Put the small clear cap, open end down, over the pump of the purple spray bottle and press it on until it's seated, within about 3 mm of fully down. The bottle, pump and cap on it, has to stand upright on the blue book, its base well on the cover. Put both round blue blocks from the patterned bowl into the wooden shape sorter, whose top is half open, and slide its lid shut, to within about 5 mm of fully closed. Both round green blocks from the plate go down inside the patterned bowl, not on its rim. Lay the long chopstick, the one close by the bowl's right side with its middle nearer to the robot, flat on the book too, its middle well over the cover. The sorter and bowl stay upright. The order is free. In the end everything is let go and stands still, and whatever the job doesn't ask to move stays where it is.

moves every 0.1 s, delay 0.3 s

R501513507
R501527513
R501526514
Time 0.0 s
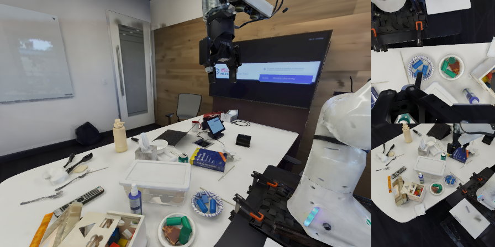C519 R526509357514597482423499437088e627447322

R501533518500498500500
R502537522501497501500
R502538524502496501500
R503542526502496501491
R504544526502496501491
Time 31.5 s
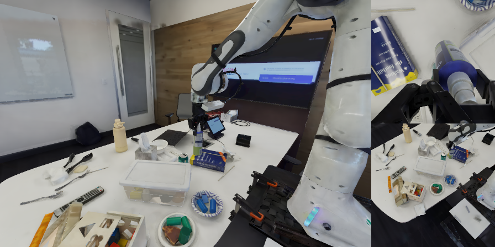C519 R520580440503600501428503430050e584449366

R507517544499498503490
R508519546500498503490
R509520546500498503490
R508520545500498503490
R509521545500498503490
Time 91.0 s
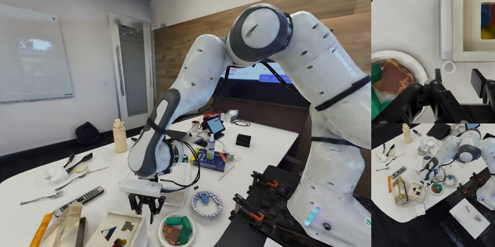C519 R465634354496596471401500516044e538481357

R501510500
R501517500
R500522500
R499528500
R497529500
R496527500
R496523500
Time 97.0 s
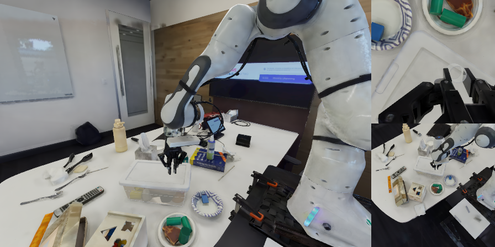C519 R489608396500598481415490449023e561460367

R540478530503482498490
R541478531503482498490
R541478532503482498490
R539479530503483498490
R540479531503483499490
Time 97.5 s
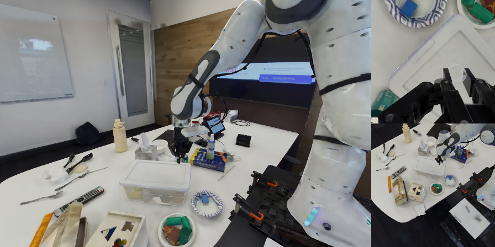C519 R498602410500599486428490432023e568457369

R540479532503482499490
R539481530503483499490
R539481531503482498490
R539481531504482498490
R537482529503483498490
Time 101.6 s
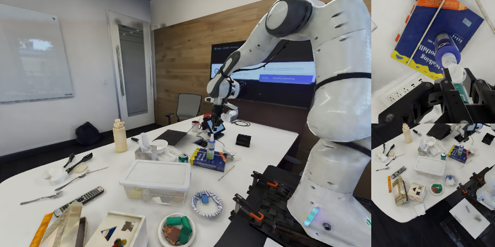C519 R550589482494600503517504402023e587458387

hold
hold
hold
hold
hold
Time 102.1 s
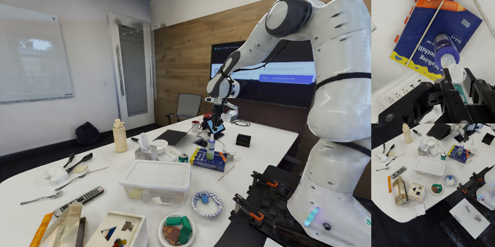C519 R550589482495600502517503402023e587458387

hold
R499503501
R498506501
R498506502
R498508502
R498508503
R498508503
R498507504
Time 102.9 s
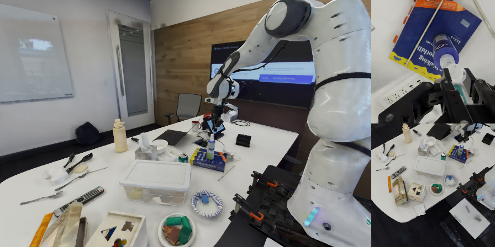C519 R550590481495600502517503402023e587459388

R497506504
R497505504
R497504504
R497503505
R497502505
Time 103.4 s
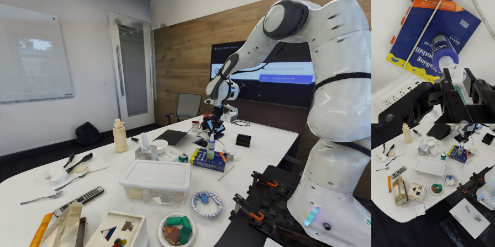C519 R550592481495600501517501402023e586460389

R497502505
R498501504
R498501502
hold
hold
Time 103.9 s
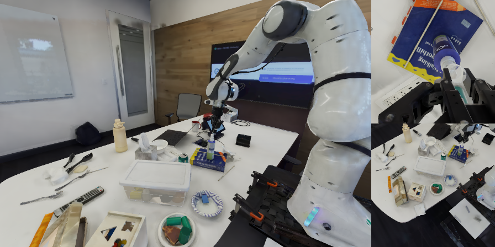C519 R549593482495600502517503402023e586460389

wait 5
R499500499
R498501499
R497501498
R496501498
R496502499
R497502499
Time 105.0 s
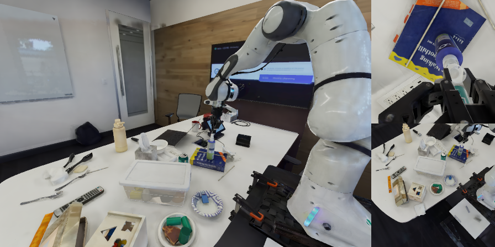C519 R548593482495600502518503402023e586460390

R498503500500501496490
R498504500501501493490
R498504501502501488490
R499504502503501482490
R501504502506502480490
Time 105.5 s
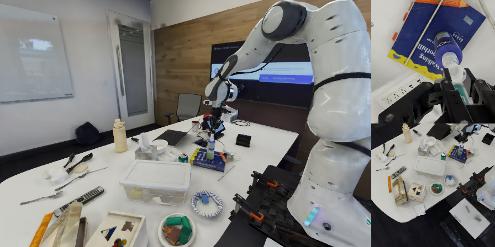C519 R547593481495600502518503402023e584461389

R503504501509502480490
R506504500511503481490
R508503500512503482490
R509502501510503487490
R509500501507502492490
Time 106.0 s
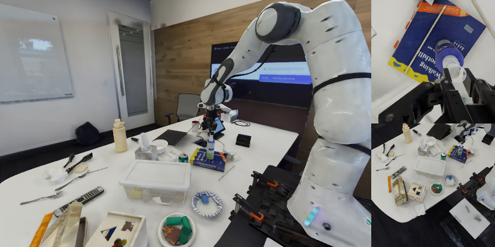C519 R545595481514599510519507402023e578462388

R509499502504502495490
R510498503503502496490
R510498503503502497490
R508498503503501497490
R505498501502501498490
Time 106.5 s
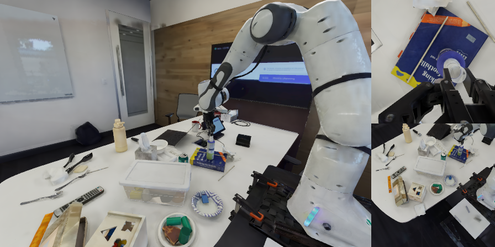C519 R545596480522596516519511403023e574463386

R503499500
hold
hold
hold
R501500499501500500490
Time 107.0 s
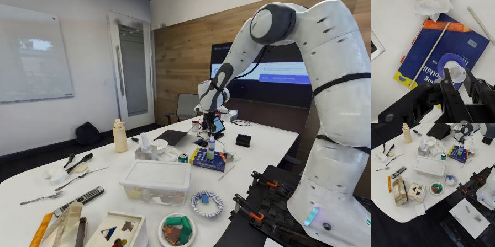C519 R547596481525595518518513403023e574463386

R500501499502500501490
R500503498
R500503498502500501490
R500503498502500501490
R500503499503500501490
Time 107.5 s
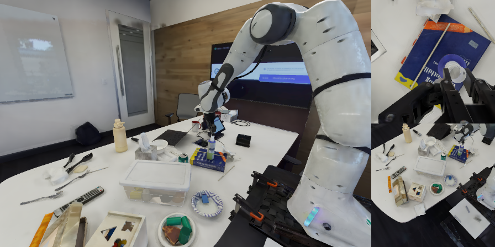C519 R547597481524595519518515403023e573463385

R500503499500500500490
R500504500496500499490
R500502501496500499490
R500502501496500499490
R499502502496500499490
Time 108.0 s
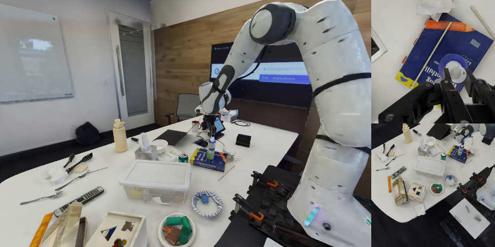C519 R547598481524595521518517403023e573463385

R499502502496500499490
R499502502496500499490
R498502502497500500490
R497502502
R498502501
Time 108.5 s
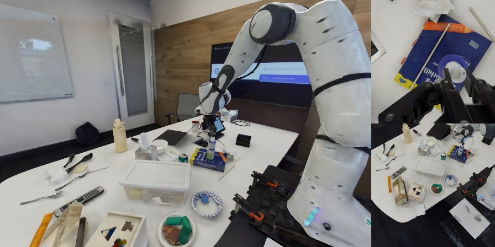C519 R548598481525595520518515403023e573463386

hold
hold
hold
hold
hold
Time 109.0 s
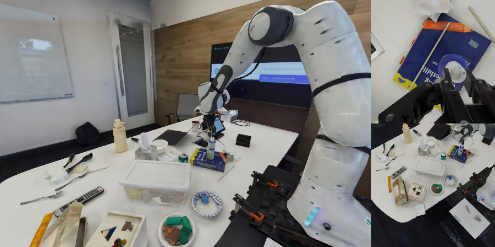C519 R547599481525595518518513403023e573464387

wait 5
R500500500497500499490
R500500501494500497490
R499501502492500497490
R497502506491499496490
R497505507494499497490
R497508508497499498490
R497510506
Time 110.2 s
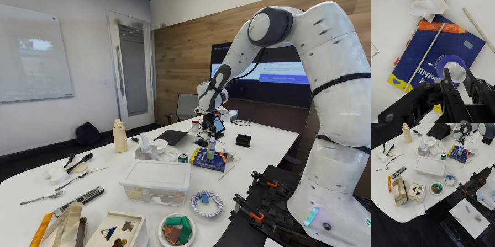C519 R548598480527596511518506402023e573465388

R498511504
R499512502
R500514501
R500515501
R500516501
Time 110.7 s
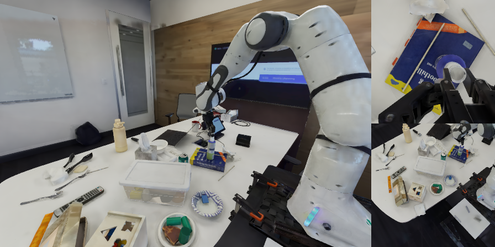C519 R547599482529595510519504402023e572467390

R500515500
R500514500
R500512500
R500512499
R500512499
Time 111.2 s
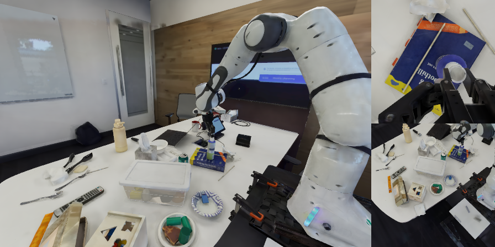C519 R547600482529595510519504402023e571468390

R500512499
R500512500
R501512500
R501512500
R501512500
R501512500
R501512500
R501512500
R501509500
R501506500
R501504499
R501502499
R501502499499500500524
R501502499499500500524
R501503499499500500524
R501501500499500500515
R499498502500500500506
R499495503
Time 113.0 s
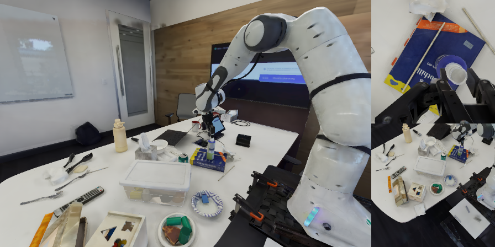C519 R547601482529595509519503402041e571468390

R498495503
R499496501
R500497500
R500498499
R501498499
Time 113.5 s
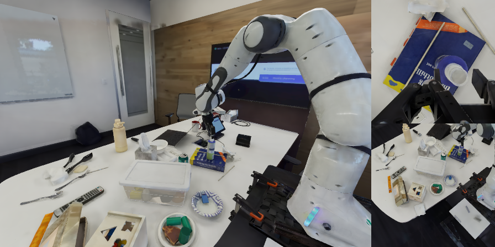C519 R547601482529595509519503402047e571468391

hold
R500491499
R500483499
R500469499
R500458499
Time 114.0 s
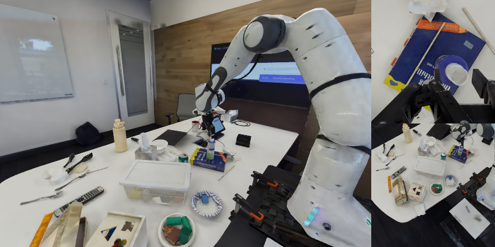C519 R547601482529595509519503402047e572468390

R495467484
R489481470
R488495462
R487507454500499500500
R488512452
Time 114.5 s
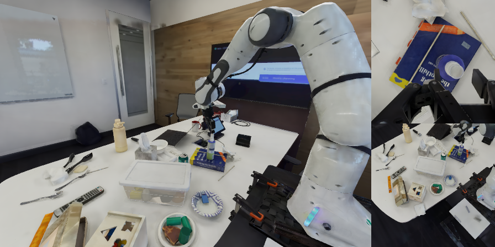C519 R545590481528596508519503402047e574464387

R490512456501500501500
R489511457
R489510457503499502500
R490509460503499502500
R490509458504499502509
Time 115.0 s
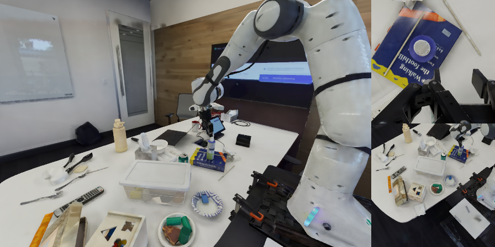C519 R539594465528596505521499402047e574460382

R490509457504499502509
R491508459504499502506
R490508458504499502500
R489508457504499502500
R490508460504499502500
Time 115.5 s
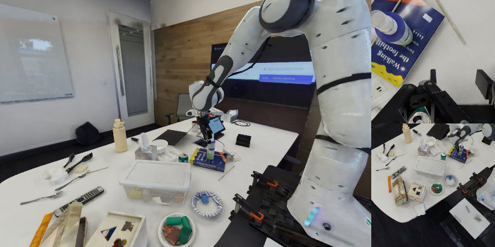C519 R534598450527596504523498403056e574457377

R489508458503499502509
R489508457503499502509
R490508461503499503506
R489508459504499503504
R488508458504499503500
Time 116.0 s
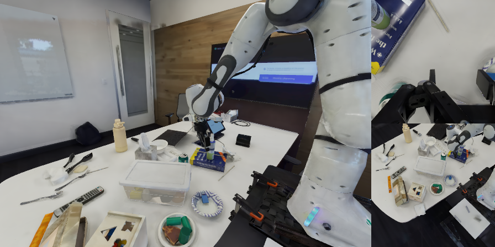C519 R530601434526597503525497403065e573455372

R489507460504499503500
R488507459503499503500
R488507458503499503500
R489507461503500503500
R488508459503500503500
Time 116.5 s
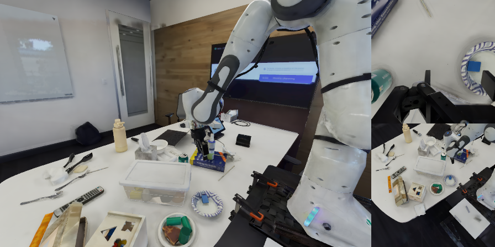C519 R524605419524597504528497404069e572454369

R487508458503500503500
R488508461502500503500
R487508460502500503500
R486509459502500504500
R486509461502500504500
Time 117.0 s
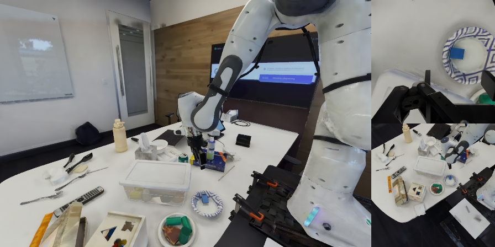C519 R519608403523597504530496405069e571454365

R485511459502500504500
R484513457501500503500
R485514460501500503500
R484517460501501503500
R483520459501501504500
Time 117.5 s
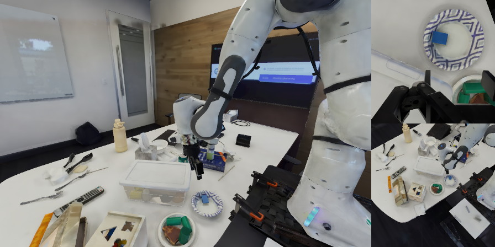C519 R514610389521598504533497405069e568454361

R484521462500501504500
R484527463500501503500
R485530466
R485531471500501503500
R486526479
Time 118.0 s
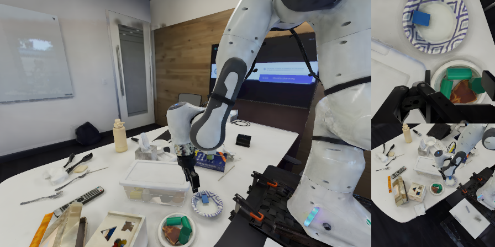C519 R509614374519598504535497406069e564456359

R489526487
R492525493502502502500
R494525496502502502500
R495524497502501502500
R496522499502501502500
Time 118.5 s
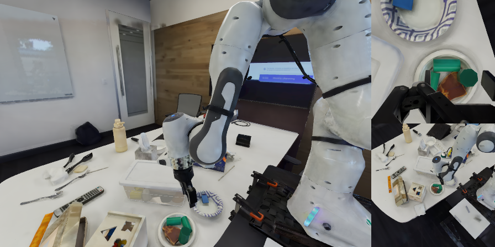C519 R506621366519598503535496406069e557460358

R496520500502501502500
R496518501503501502500
R496517501503501502500
R496517501503501502500
R497514501503501502500
